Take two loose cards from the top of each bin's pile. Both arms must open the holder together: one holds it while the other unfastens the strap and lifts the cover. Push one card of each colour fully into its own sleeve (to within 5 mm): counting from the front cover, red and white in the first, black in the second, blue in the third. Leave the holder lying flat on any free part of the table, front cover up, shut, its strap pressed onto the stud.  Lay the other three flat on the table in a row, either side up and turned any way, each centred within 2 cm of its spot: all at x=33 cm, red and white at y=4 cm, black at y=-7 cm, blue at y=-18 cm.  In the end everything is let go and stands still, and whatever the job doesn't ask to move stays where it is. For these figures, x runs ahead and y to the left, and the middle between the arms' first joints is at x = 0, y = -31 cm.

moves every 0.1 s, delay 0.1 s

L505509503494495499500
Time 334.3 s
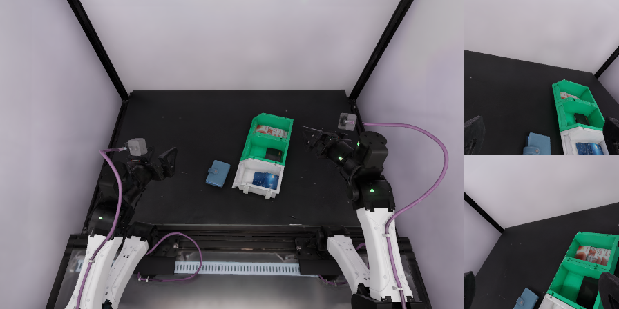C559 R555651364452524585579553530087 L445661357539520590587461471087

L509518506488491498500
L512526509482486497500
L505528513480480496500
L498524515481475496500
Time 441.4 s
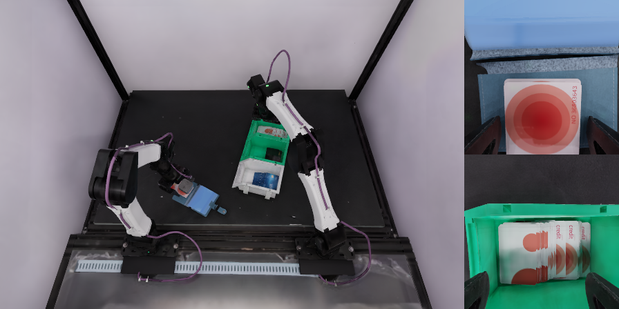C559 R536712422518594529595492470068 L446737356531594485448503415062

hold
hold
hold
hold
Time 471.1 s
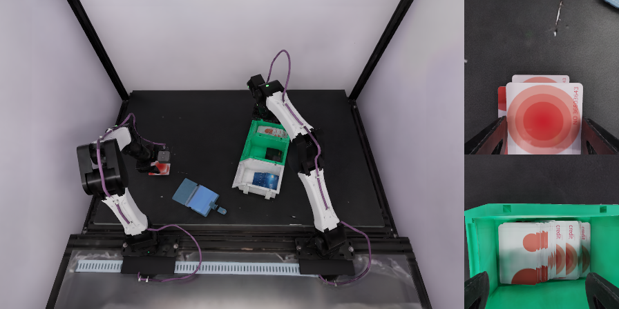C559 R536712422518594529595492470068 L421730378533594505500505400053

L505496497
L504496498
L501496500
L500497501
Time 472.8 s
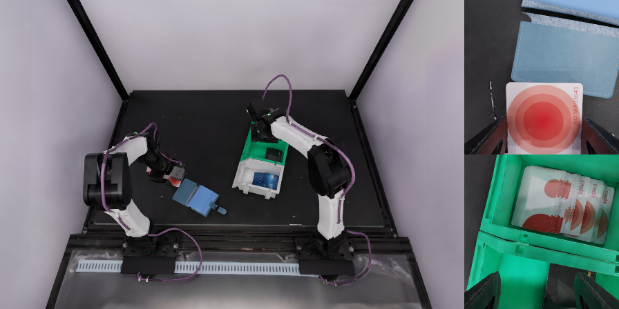C559 R528714398502590543600499498051 L440729360534594491464504407053

R464486479515480510493 L515510482501515501500
R468489479513482509500 L512512485500512501500
R466488477513481509493 L507516493501509501500
R464488476514481510493 L501518501503505501500
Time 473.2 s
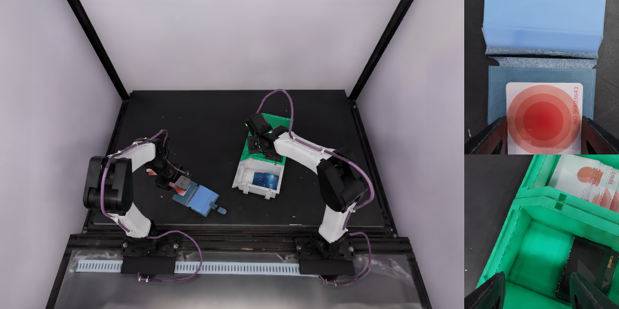C559 R521713390489585551599504514042 L445731354532594485453502412053

R469490477513483509500 L498517505503503501500
R467489473513482509493 L498518505503503501500
R465487473514481510493 L498517505502502501500
R469489476512482509500 L497517504
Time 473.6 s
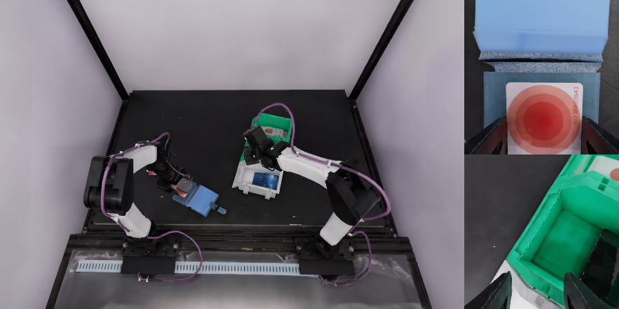C559 R515712380476580556595507530032 L446733354533594488453505412053

R467489473513481509493 L497514503
R466487472513481510494 L497511503
R469489474512482509500 L497510502
R468488471512481509493 L497509501
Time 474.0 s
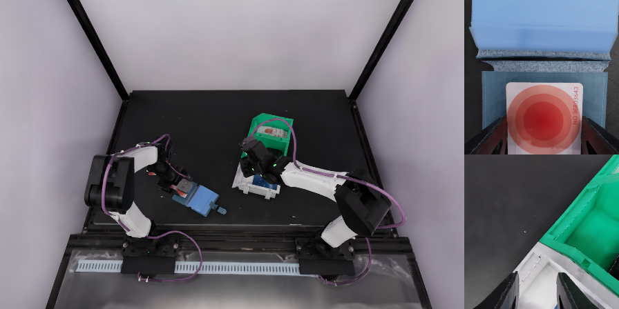C559 R508712370463574557588509546026 L446734355533594489453506412053

R467487470513481510493 L497509501
R470489472512483509495 L497509501
R468489469512481510493 L497508501
R467488469513481510494 L498505500
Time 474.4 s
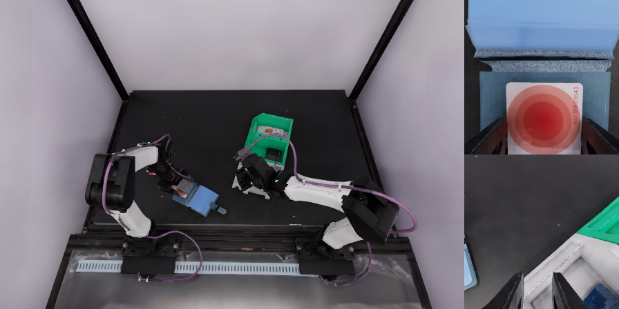C559 R502712361451567556579508560017 L446736355533594487452505413053

R471489472512483510500 L498502501
R470496469512482510495 L498501501
R470501470512482511495
R471505469512483510500
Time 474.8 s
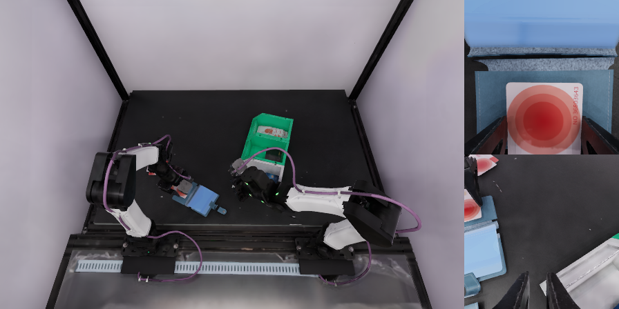C559 R496713352439560553569506572007 L445737355532594488451505413053

R472508473511484509493
R475509479509487509493
R479508484508489508500
R481505486507491508500
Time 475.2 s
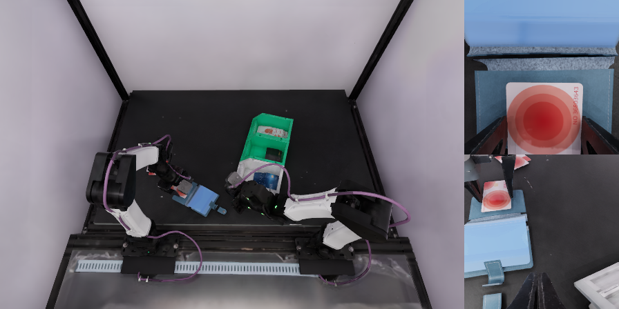C559 R491719345431554549559503580000 L445737355532594488451505413053

R483501487506491507500
R485500488505492507500
R487501489505493506500
R488503489504493505500
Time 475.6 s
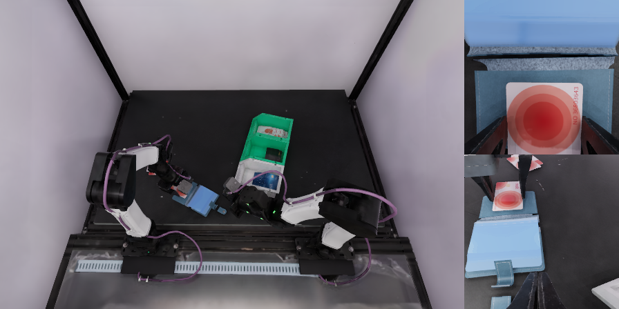C559 R488720343427549547555502583000 L445737355532594488451505413053

R489504489503493504500
R490504489503494504500
R491503490503494504500
R493502491502495503500
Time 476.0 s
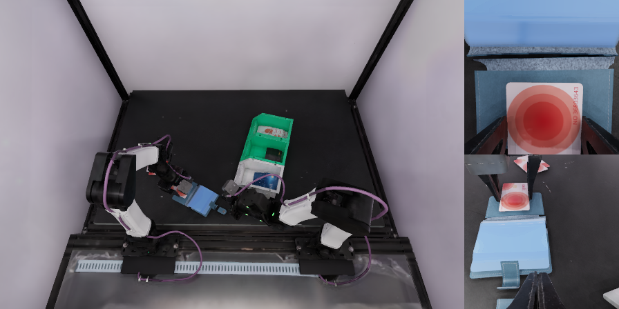C559 R487722341425547546553501585000 L445737355532594488451505413053

R495501493502496503500
R495499494502496503500
R495500494501496502500
R495501494501496502500
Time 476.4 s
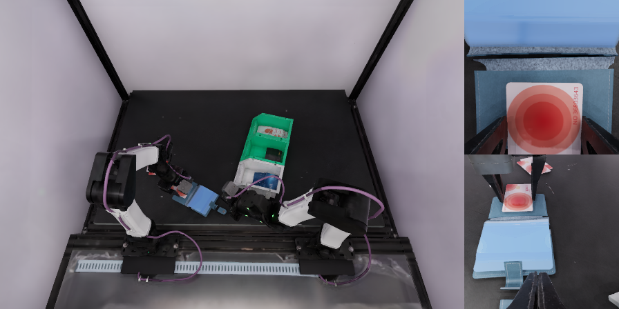C559 R486721341424546546552501585000 L445737355532594488451505413053

R496501494501497501500
R497501496
R498499498
hold
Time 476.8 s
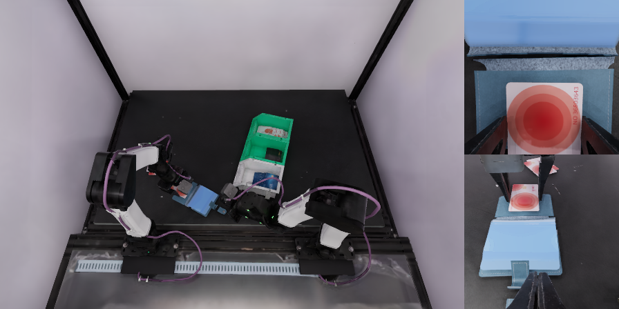C559 R485722339422545544550501587000 L445737355532594488451505413053

hold
hold
hold
L500500500500500500514
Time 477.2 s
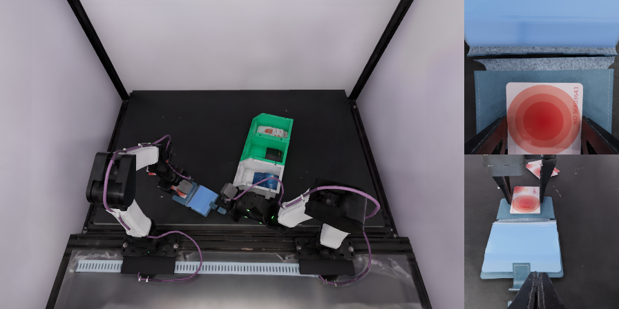C559 R485721339422544544549501587000 L445737355532594488451505413053

L500500500500500500512
L500500499500500500509
L500500498
L500500498
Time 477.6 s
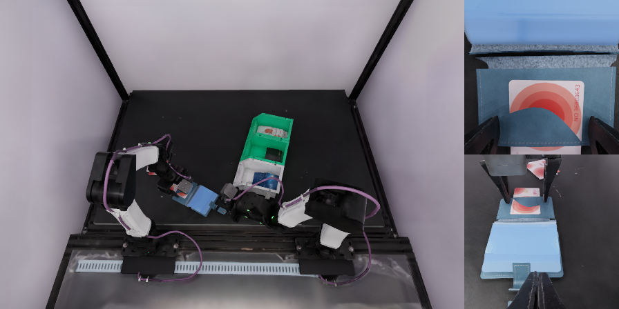C559 R485722339422545544549500587000 L445737356531594488451505413064

L500500498
L501500498
L501500498
L501500498
L500500498
L500500498
L500500498
L500500498
L500497498
L501494498
L498490499500500502500
L496485500501500504500
L488480506504500510500
L483476516508499515500
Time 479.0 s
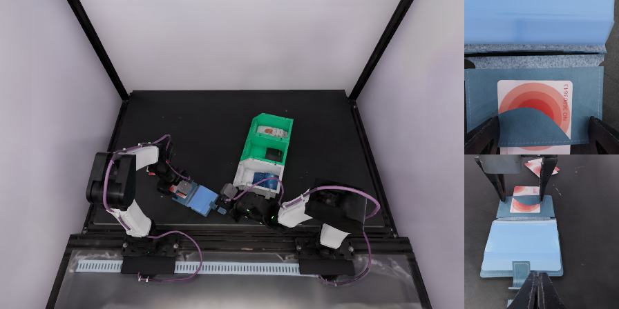C559 R485722339422545544549500587000 L443736353527595485450500413064

L479473523512499519500
L477473526513499521500
L483479520510498516500
L489483516508498510500
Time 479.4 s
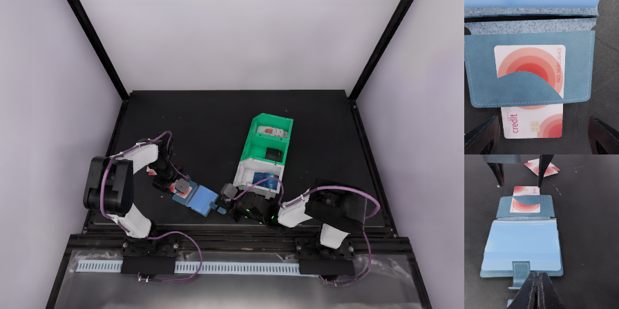C559 R485722339422545544549500587000 L437731357509599492449498414064

L496487512506498504500
L499488512506498501500
L502488513506499500500
L503488513506498499500
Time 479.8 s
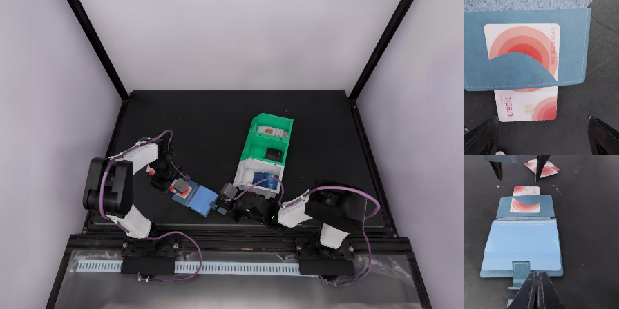C559 R485722339422545544549500587000 L435731357505600492449496414064

L503489512506499499500
L503492508504499499500
L502497504
hold
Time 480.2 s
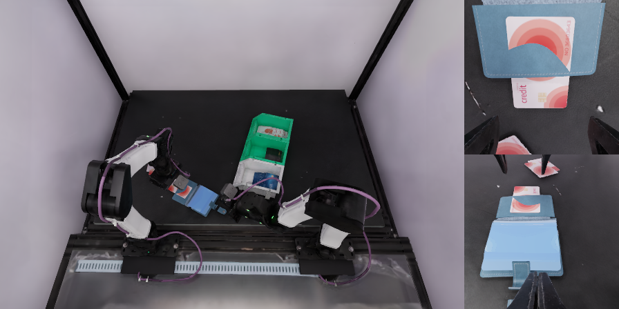C559 R485722339422545544549500587000 L436728360505600498450501413064

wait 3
L500508500
L500514501
L500520501500501500500
L499523500
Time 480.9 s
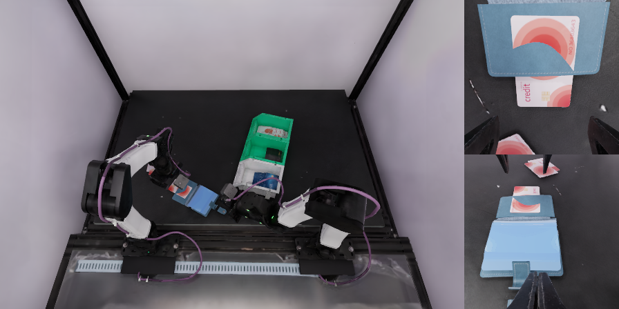C559 R485722339422545544549500587000 L436729361505600498451501413064

L499523498
L499518497
L499516498
L498517497
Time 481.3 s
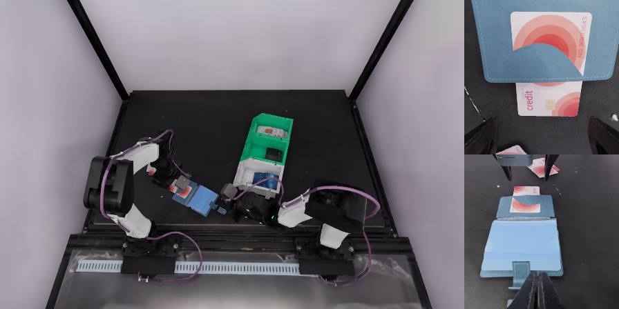C559 R485722339422545544549500587000 L436732362506600499451502413064

L498517496
L498518495
L497518495
L497516495
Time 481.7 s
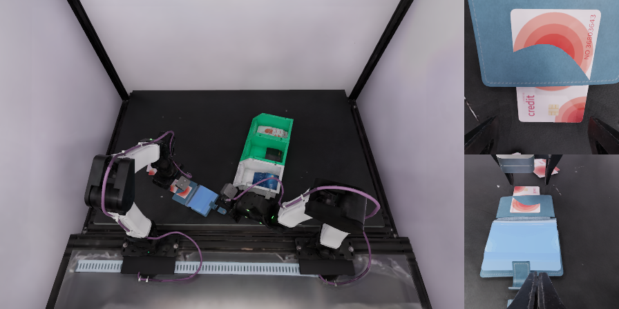C559 R485722339422545544549500587000 L436735362506600499451502413064

L497513494
L498510495
L498509494
L498509494
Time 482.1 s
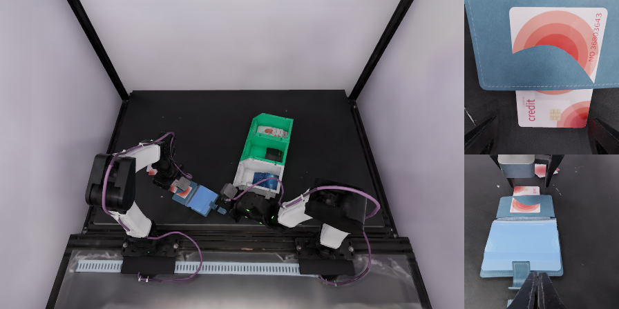C559 R485722339422545544549500587000 L436736362506600499451502413064

L498509494
L498508494
L499505497
L499502499
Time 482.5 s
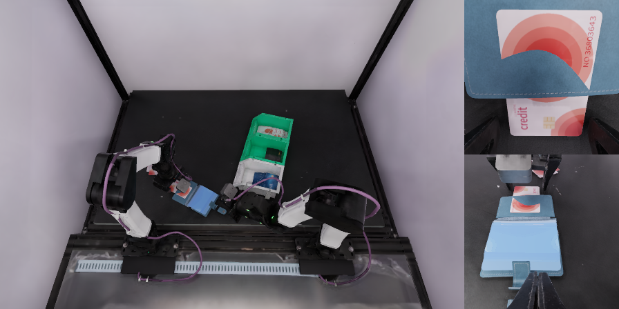C559 R485722339422545544549500587000 L436738361505600498450501413064

hold
hold
L500501500500501500486
L500501500500501500486
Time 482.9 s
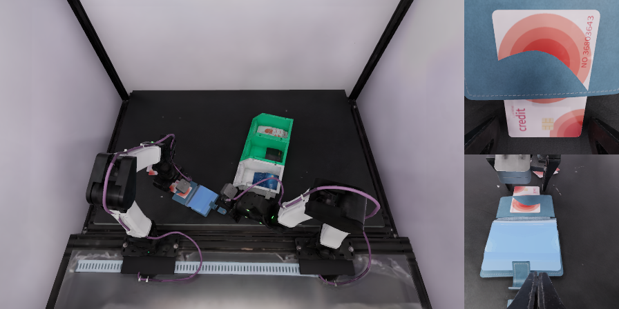C559 R485722339422545544549500587000 L436738361505600498450501414060

L500501499499501500491
L499501498
L499501498
L499501498
L499501498
L499501498
hold
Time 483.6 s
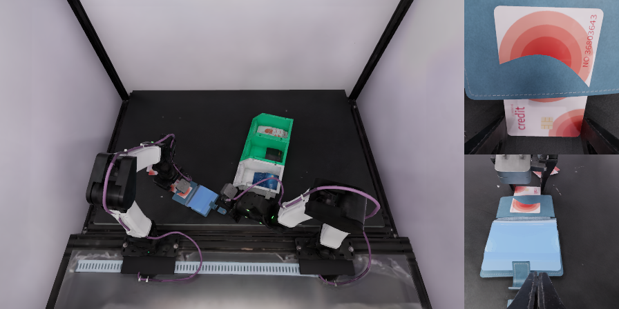C559 R485722339422545544549500587000 L436738361505600498449501414053

L499501498
L499501498
hold
L500501498
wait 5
L500492498
L501483497
L503479496499493500500
L504475496500487500500
L507474500503480500500
L508474502504474500500
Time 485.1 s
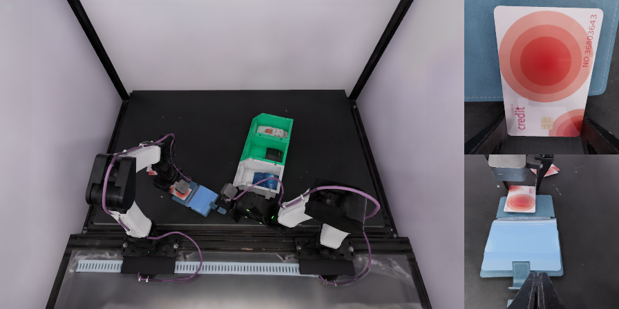C559 R485722339422545544549500587000 L436736358505600494455497411053

L510476502505471500500
L511478501504469501500
L511479500504468501500
L510481498504468501500
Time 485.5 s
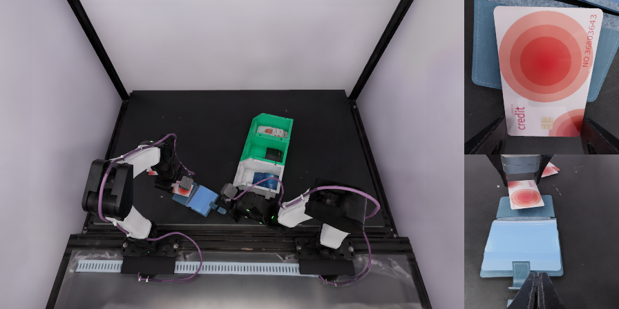C559 R485722339422545544549500587000 L438732357505600497477498403053

L508481498504467501500
L508482498504467501500
L507483496503467501500
L507484495503467501500
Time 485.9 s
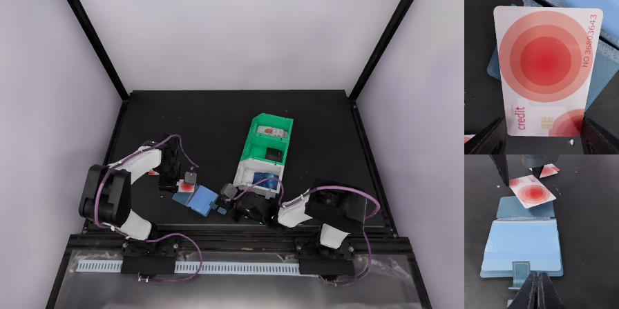C559 R485722339422545544549500587000 L440729356504600500504500400053

L507484494502467501500
L507484494503467501500
L507484494503467502500
L507484495503467502500
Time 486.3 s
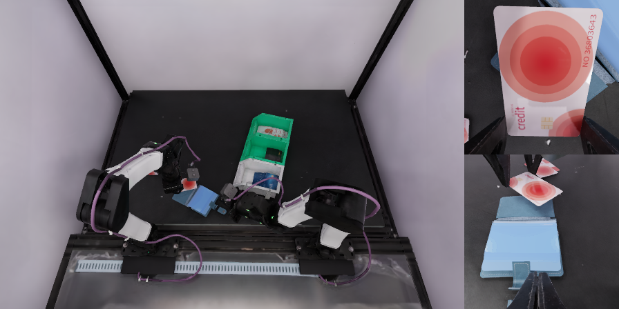C559 R485722339422545544549500587000 L442727354502600501531500405053

L506484495503467502500
L506484496504466501500
L507482498505466501500
L507481499505466501500
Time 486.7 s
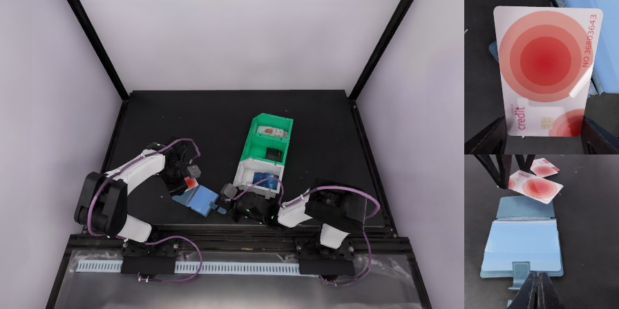C559 R485722339422545544549500587000 L444725352499600501555501417053

L507481499505467501500
L508480500505467501500
L507481504506475500500
L506482507507482499500
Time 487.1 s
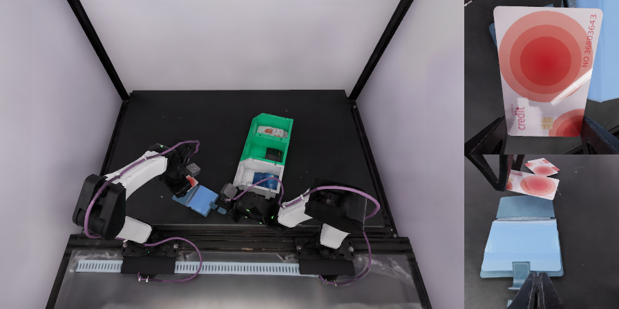C559 R485722339422545544549500587000 L445724349497600499575502434053

L504485508507489499500
L503485508507493499500
L504486509507495499500
L504486509507496499500
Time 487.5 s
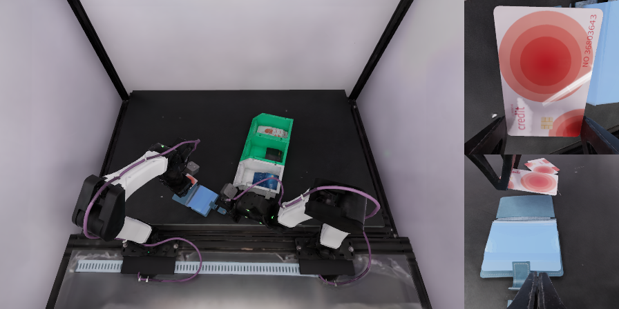C559 R485722339422545544549500587000 L445723349496600499580503440053

L504487508506497499500
L502492506504499499500
L500497502
hold
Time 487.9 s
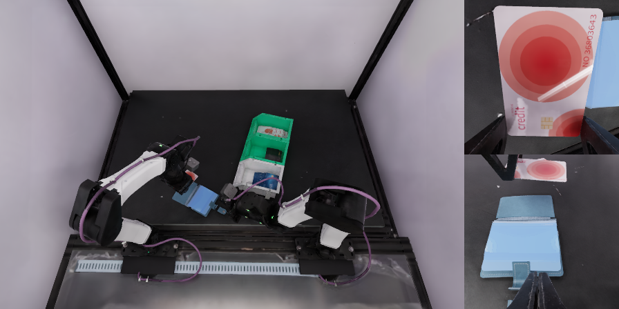C559 R485722339422545544549500587000 L446719351497600505581505442053

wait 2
R492505504 L499506499497506503500
R483510509 L497511498495512505500
R476516514 L496516497493517508500
R475518514 L495518497492520509500
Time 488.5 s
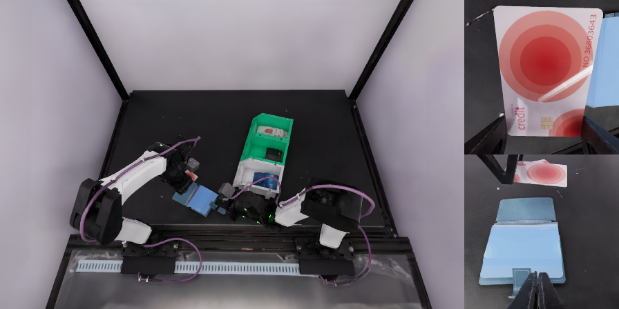C559 R481724341422545544549500587000 L445721351494600503578506438053

R483512510 L497514498493517507500
R486508509 L498512499494514506500
R488507507 L499511500495511505500
R488509507 L500510500495510505500
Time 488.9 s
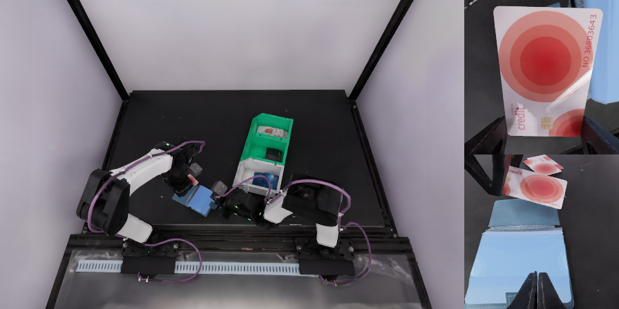C559 R475727344422545544550501587000 L445725350488599498569507428053

R490509506 L500509500495508505500
R494509503 L501506500497507503500
R496510502 L500505500497505502500
R499510501 L500503499498504501500
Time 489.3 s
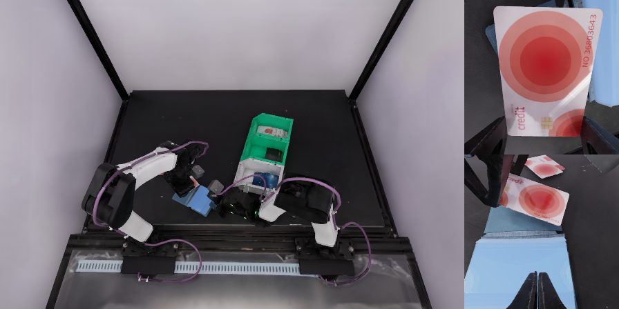C559 R473729346422545544550501587000 L445726350485599496566507425053

R499511501 L500503499498504501500
R499510501 L499503499498503501500
R499509501 L499503499498503501500
R499507501 L500503499498503501500
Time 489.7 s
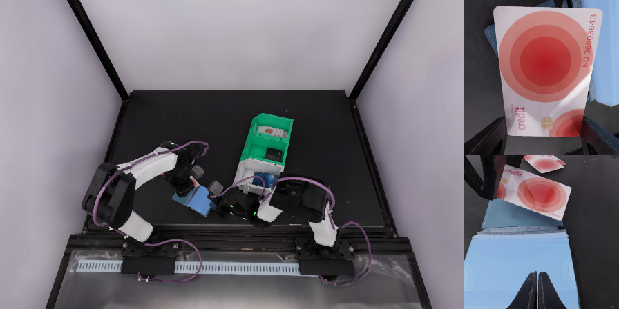C559 R473732346422545544550501587000 L445726350484599496565507424053

R499505501 L500502499
R500504501
R500504501
R501504501
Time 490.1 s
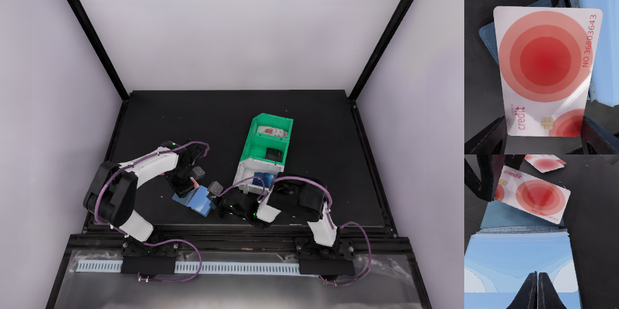C559 R472732346422545544550501587000 L445727350484599495563506423053

R501504500
R501504500
R501504500
R501504499
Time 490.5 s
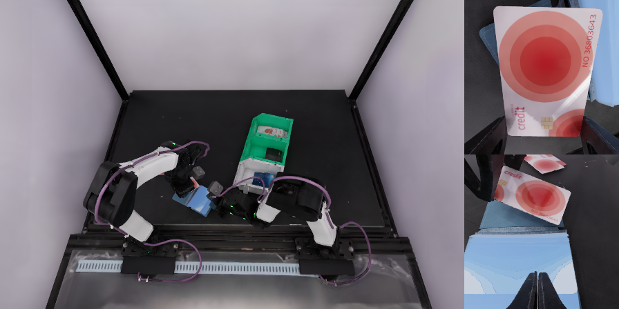C559 R472732346422544544549501587000 L445727350484599495563506423053

R501503499
R502504499
R502504499
R501504499
R501503499
R502503499
R502503499
R501503499
R501503499
R502503499
R502503500
R502503499
R501503499
R501503499
R501503500
R502503500
R502503500 L501504500
R501503499 L501508500
R501503499 L501510500
R501503499 L501513500
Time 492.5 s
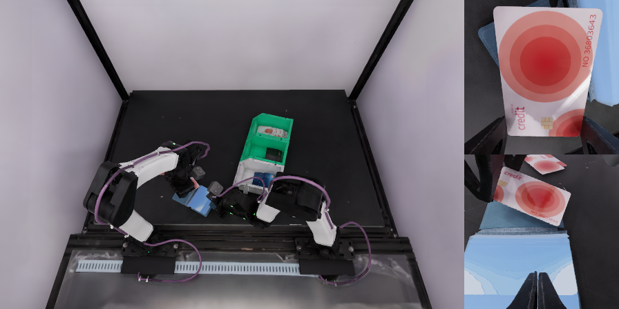C559 R472732346422544544549501587000 L445727350484599495563506423053

R502503500 L501513499
R502503500 L501513497
R501502500 L502512495
R501503499 L503510494
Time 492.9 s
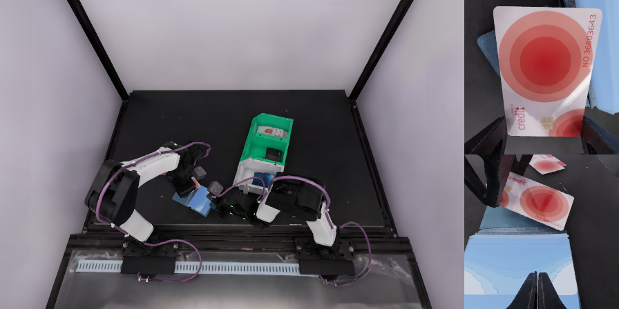C559 R472732346422544544549501587000 L446729350484599496563507422053

R501502499 L503510493
R501502500 L503510493
R501502500 L504510492
R501502500 L505510492
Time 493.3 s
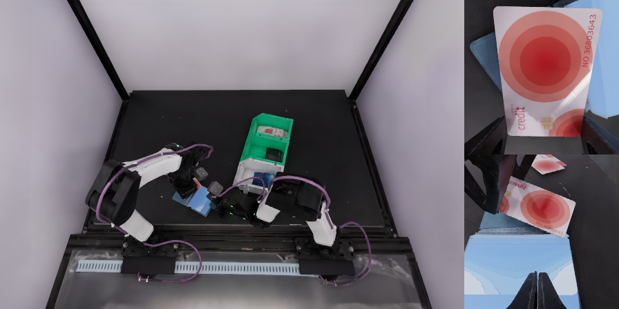C559 R472732346422544544549501587000 L448729350484599496562507422053

R501502499 L505510491
R501502500 L505511491
R501502500 L503510493
R501502500 L501510494
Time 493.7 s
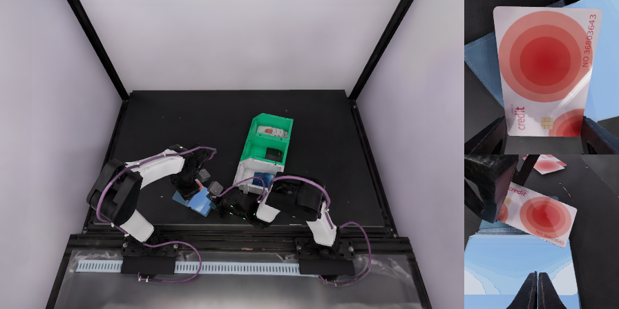C559 R472732346422544544549501587000 L450730348484599497562508422053

L499509495
L499509495
L498509495
L498509495
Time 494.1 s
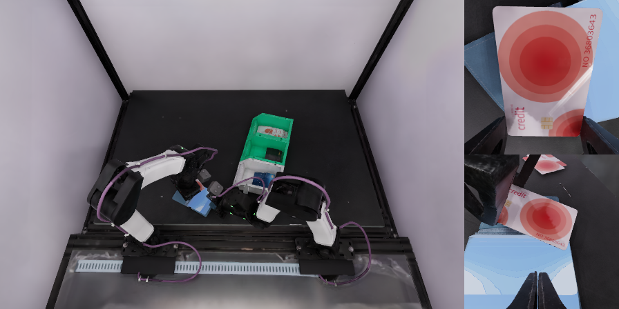C559 R472732346422544544549501587000 L450730348484599497562508422053

L498508495
L499505496
L499502497
L499500498
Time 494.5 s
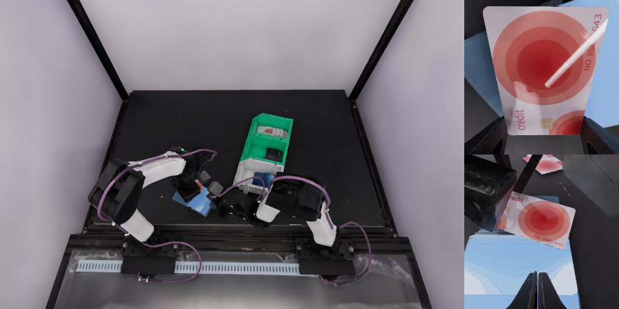C559 R472732346422544544549501587000 L450732348483599496563508423053

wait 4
L499497499
L499494499
L500494499
L500494499
L500494500
L499494501
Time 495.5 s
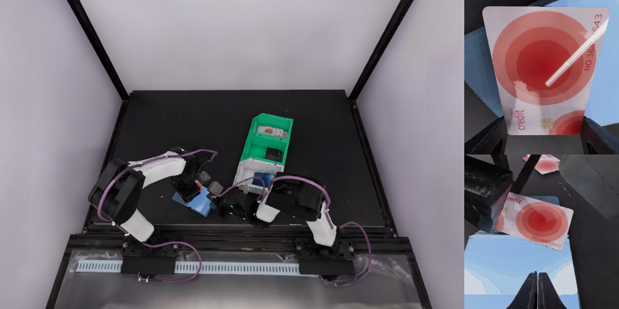C559 R472732346422544544549501587000 L450732347483598495563507423053

L500494501
L500494501
L500494502
L501495503
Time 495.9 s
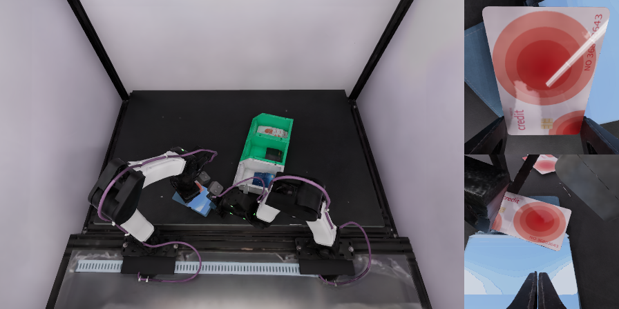C559 R472732346422544544549501587000 L449732346483598494563506423053

L501495504
L503496505
L503497506503500499500
L503498505
